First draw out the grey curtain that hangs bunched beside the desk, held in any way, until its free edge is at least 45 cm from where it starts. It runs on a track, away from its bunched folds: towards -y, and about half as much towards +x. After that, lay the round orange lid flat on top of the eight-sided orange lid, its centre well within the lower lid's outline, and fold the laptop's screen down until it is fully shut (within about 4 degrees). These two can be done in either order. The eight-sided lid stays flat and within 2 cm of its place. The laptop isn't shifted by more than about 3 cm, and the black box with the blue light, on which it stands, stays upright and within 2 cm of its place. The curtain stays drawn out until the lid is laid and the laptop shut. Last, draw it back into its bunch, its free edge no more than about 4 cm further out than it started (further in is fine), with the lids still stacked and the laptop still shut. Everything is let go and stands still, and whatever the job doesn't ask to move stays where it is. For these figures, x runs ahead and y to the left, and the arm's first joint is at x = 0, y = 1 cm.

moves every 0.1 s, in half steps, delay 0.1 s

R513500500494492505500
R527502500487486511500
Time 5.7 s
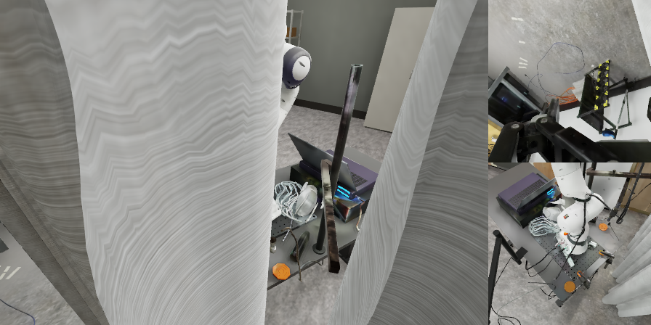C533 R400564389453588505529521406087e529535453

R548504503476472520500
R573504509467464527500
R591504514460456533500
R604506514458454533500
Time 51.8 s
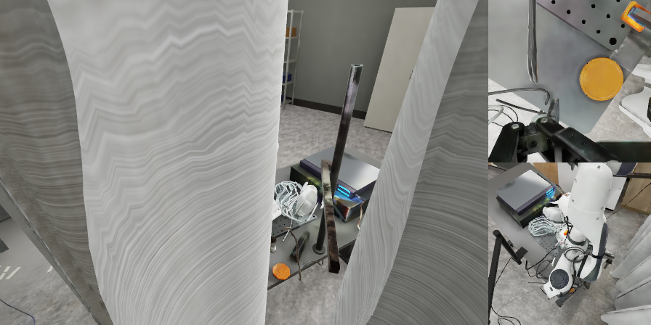C533 R442685480516598491451500413087e492531440

hold
hold
R496502497
R496502497
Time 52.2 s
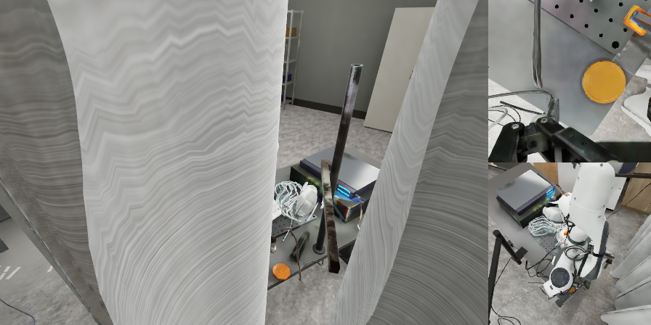C533 R443684480517598492451501413087e493531438

R496502497
R496502497
R495502498
R495502498
R495502498
R495502498
R494524492499506503500
R494544487502512504500
R493570481505520506500
R497590475506524508500
R499598471506524508500
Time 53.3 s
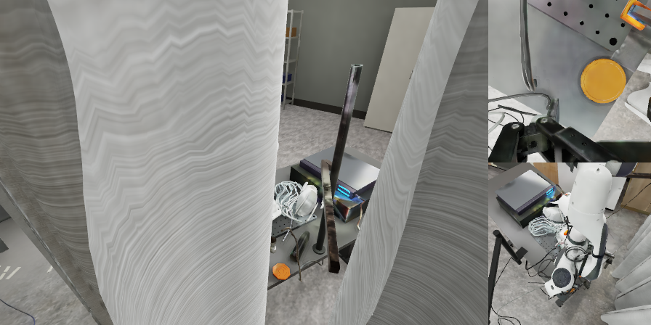C533 R442689479515599493446503416087e490532443

R500596473502524508500
R499580476499520507500
R498566483495514507500
R497552490496508506500
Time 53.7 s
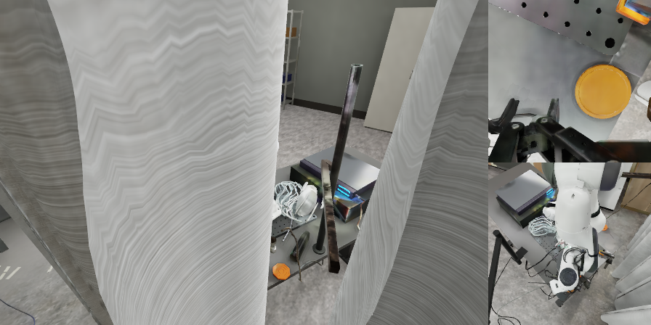C533 R443701476513599496438505422087e481535458

R493544495498504505500
R491540495
R490538494
R492530493
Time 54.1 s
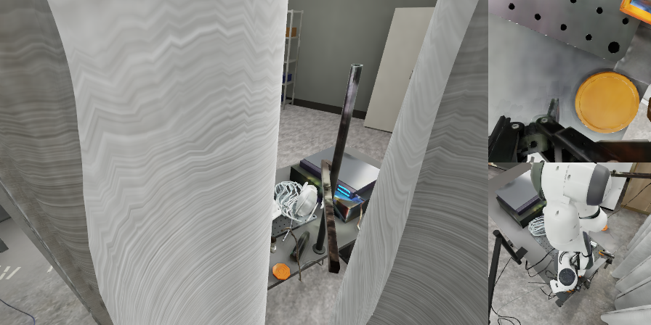C533 R444707475512599495436504423087e475538467

R493520495
R492512497
R493506499
R493504499
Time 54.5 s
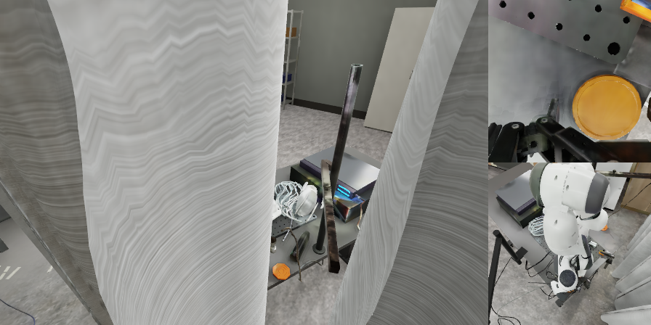C533 R444710475513599494436504423087e471541469

R495504498
R496504497
R500504496
R502502495
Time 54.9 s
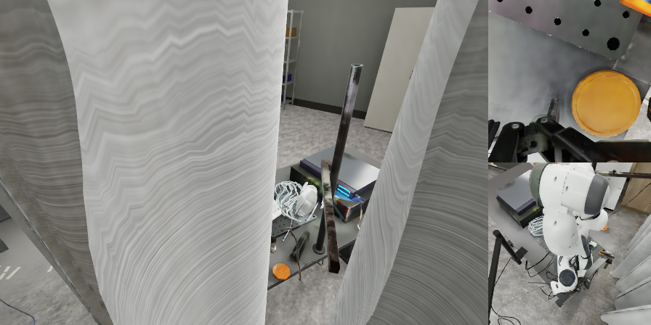C533 R443710475511599494436503424087e471541469

hold
hold
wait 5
R503498501500500500493
R501496502500498500493
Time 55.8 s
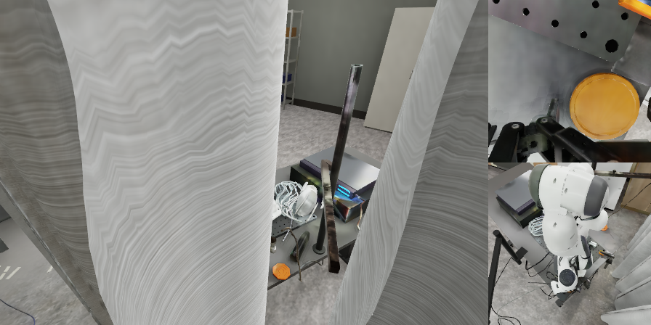C533 R443710475511599494436502424087e470541469

R501496502500498500488
R501496502500496500494
R501496502500496500491
R501496502500494500495
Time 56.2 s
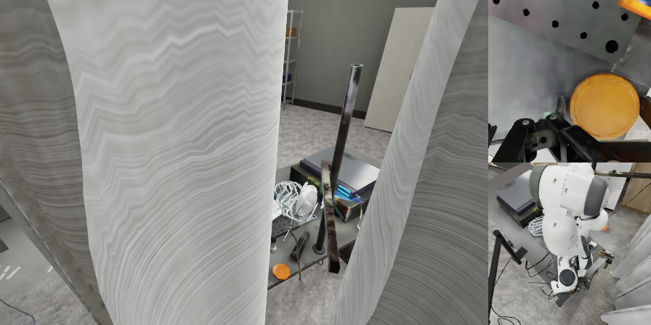C533 R443710474511599494436502423075e471541469

R501496502500494500491
R503492501500494500495
R504492503500492500490
R504494503499492498494
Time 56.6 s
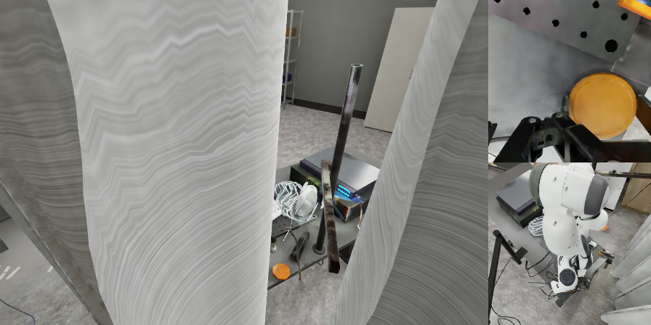C533 R443710474510599494436502423067e471541469

R504496503499494498460
R504496505499496498460
R505496506499496498460
R505496506
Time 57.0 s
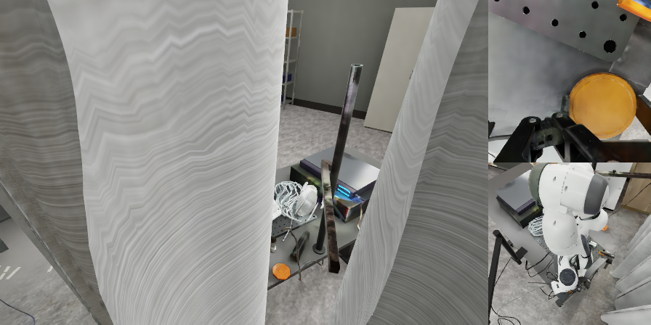C533 R443710474510599494438501422067e471541469

R505496506
R504496505
R501496502
hold
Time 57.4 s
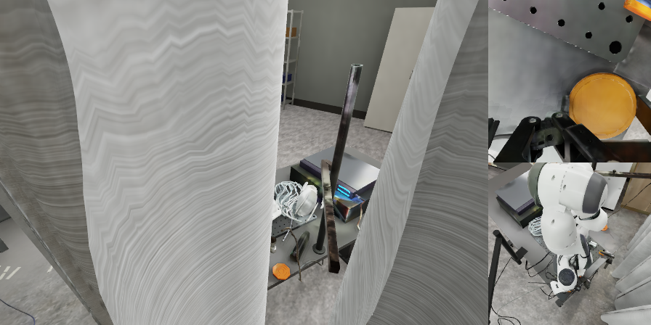C533 R443709475511599494439502421067e472541470

hold
R499478498
R499456498
R492430497500490500490
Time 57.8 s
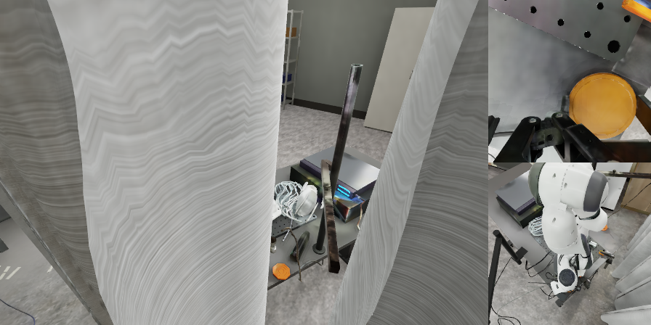C533 R443709475511599494439502421067e473540469

R487410502503482501490
R479402503505468502490
R472398502505458502490e569468307
R465406501506456504490
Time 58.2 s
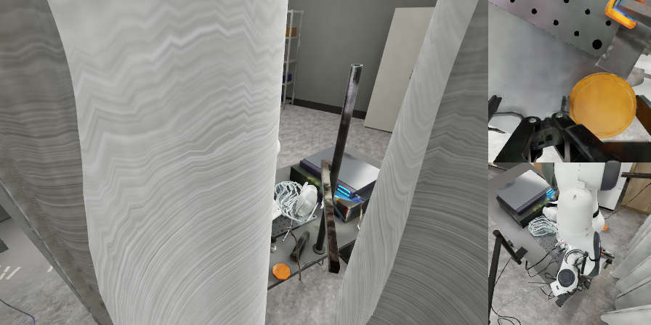C533 R440698473512599491446498416067e483534455

R461418501506460504490
R462444499504474505490
R464468495500486504490
R469486491497494504490
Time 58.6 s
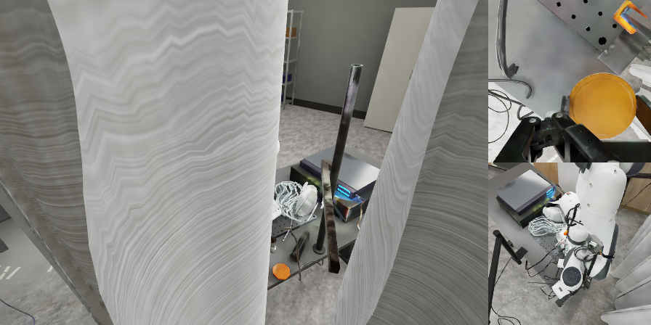C533 R439687474513599497462502407067e491532434

R471496490495498504490
R471498490495498504490
R471498490495498504490
R472498489495500504490
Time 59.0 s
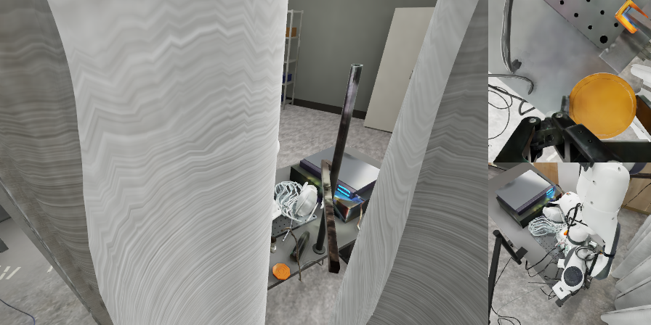C533 R439686474513599498464503407067e492532432

R477500489495500503490
R487504491
R495506494
R499506498
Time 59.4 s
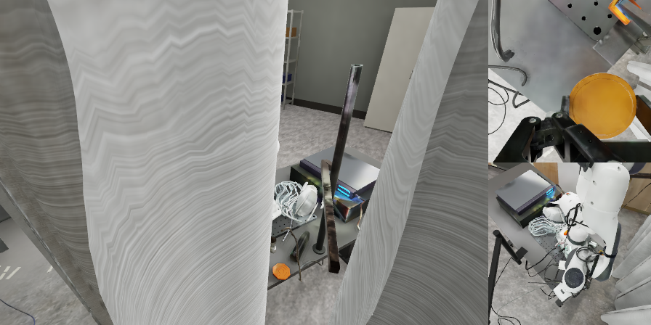C533 R435685473511599497464501407067e492532433

R502504499
hold
R502498504
R500496504
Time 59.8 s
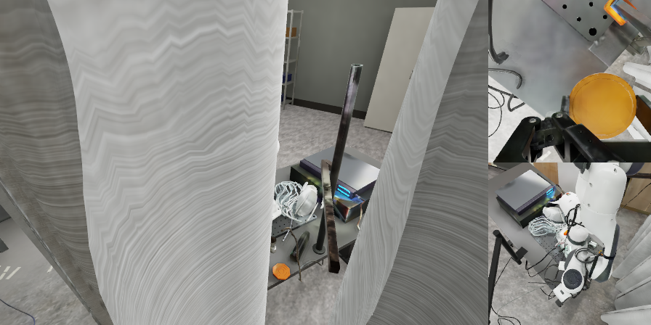C533 R435686472512599494463499407067e491532435

R501496506
R503496505
R503498505
R503498505
R503498505
R501498502e504500494
R500498496503496501490e505500491
R495498485503492501490e506500490
R490498469503486501490e508500489
R484498454503480501490e512500488
R483498442503474501490e514500489
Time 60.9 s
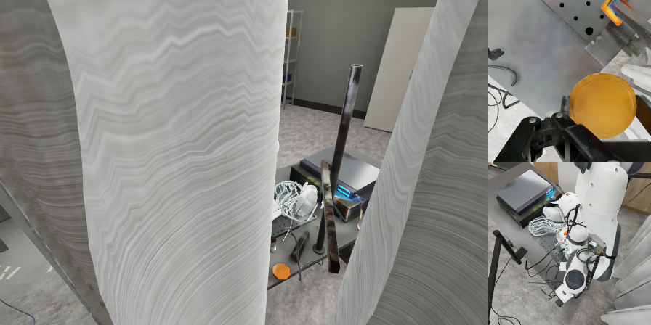C533 R434686469512599495468499405067e491532434

R482500431503470501490e517500489
R483500419503466501490e517500489
R487500409503462501490e518500491
R491502398503458501490e519498493
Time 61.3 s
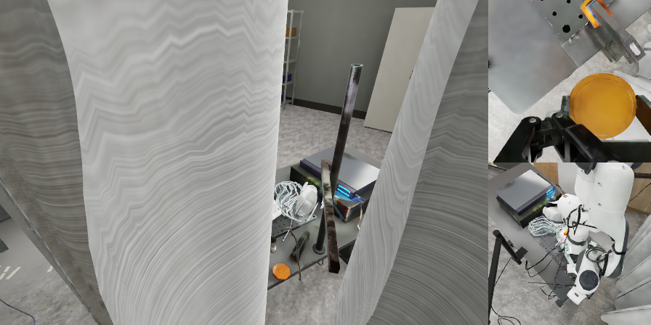C533 R431686458512599496483499401067e493532433

R498502390503456501490e520498495
R505504382504454500490e520498495
R515506375504452500490e519498498
R526508370504450500490e517498498
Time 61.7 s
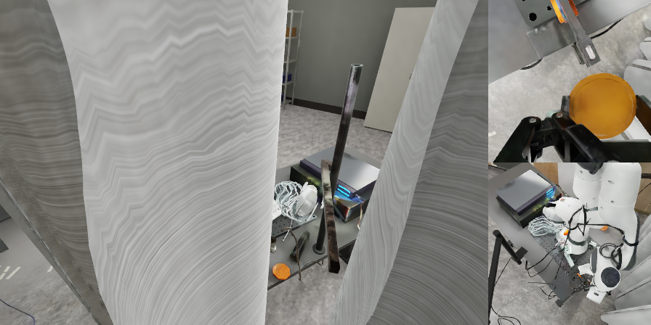C533 R429686443513599499504498400067e496532432

R537508365502448499490e516498501
R549510363502446499490e514498502
R561512364502446499490e512498503
R573514367502444499490e509498505
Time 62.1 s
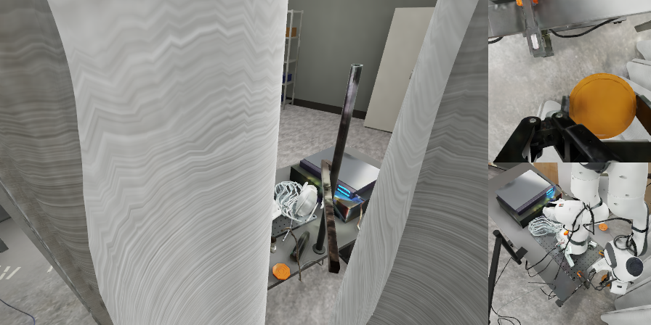C533 R433686422513599503533499406067e499532431

R587514371502444499490e507498505
R598516377502444499490e505498506
R609516385502444499490e503498505
R619518396500442500490e500500504
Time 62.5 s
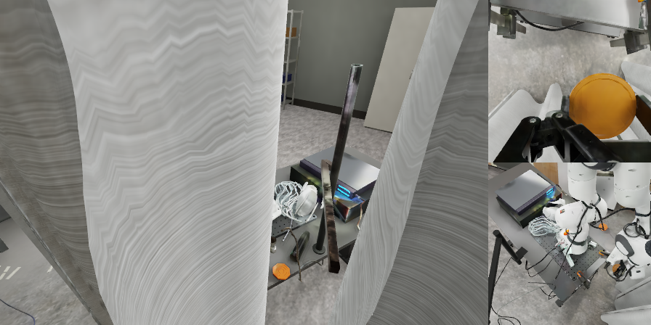C533 R446686399511599508564499423067e503531432

R624518407500442500490e500500504
R629518418500444500490e499500503
R632518429501444502490e498500501
R634516442501446502490e497500499
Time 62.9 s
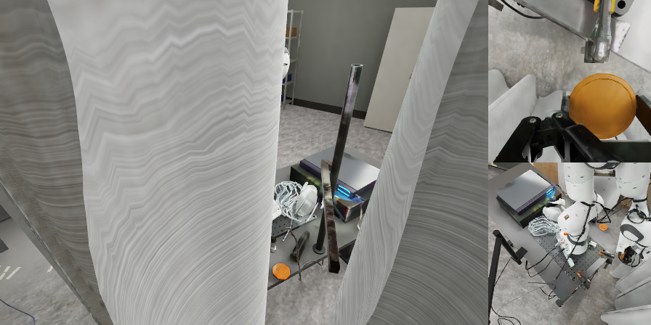C533 R464686383508599511586498448067e506531433

R636516454501448502490e499500498
R633516467500450500490e498500496
R628518476500452500490e499500494
R622518485501456502490e498500492
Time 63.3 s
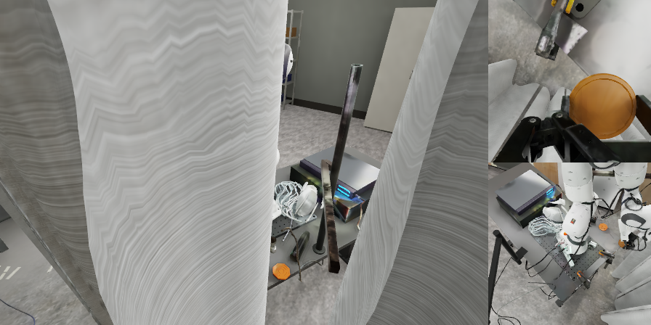C533 R485687375505599513597498476067e507531435

R615518495501458502490e497502490
R607518501501462502490e497502490
R599516508500464500490e499502489
R588516511500468500490e499502489
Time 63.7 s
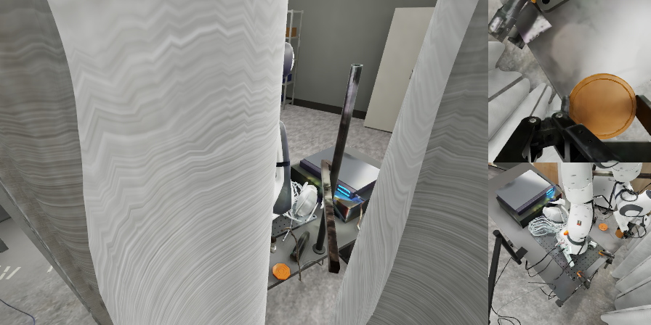C533 R503687372502599514600498500067e508531436

R576516514501472502490e499502489
R563516516501478502490e498502487
R550516516501482502490e498502487
R538516515501488502490e498502487
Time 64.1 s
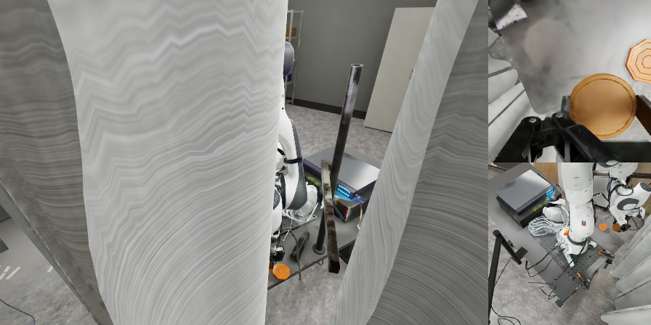C533 R514687373500599514599498517067e509531436

R524514513499494503490e498502486
R513514509e498502486
R506514508
R502514508
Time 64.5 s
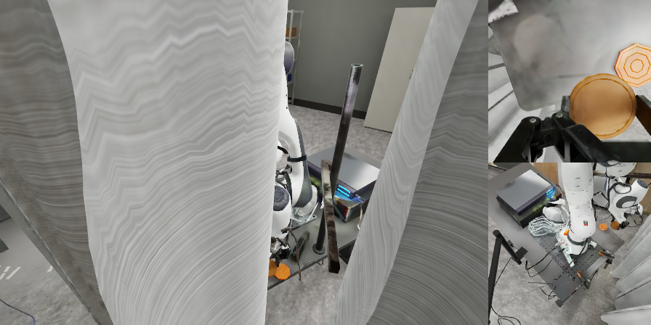C533 R518687374499599514597498522067e509531436

R499514507
R499514507
R502514508
R503510505
